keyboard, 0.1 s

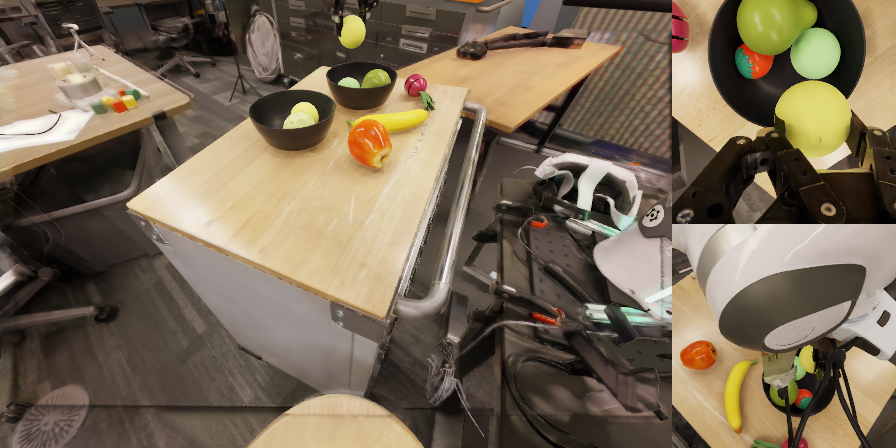R 30 156 718, 0 100 1, -92 1 -40, 49. Camera 305, -1 74 67, 100 2 0

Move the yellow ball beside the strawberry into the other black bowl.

> a5 s6 q1 x40
